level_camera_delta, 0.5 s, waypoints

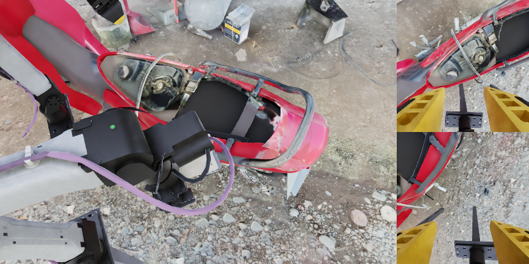R -45 496 194, 19 96 22, 36 14 -92, 71. L -233 420 654, 35 93 15, 54 -7 -84, 51. Camera 1292, 0 85 53, 100 0 0

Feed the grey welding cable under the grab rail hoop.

R424672579519526550499 L532572517477474513499
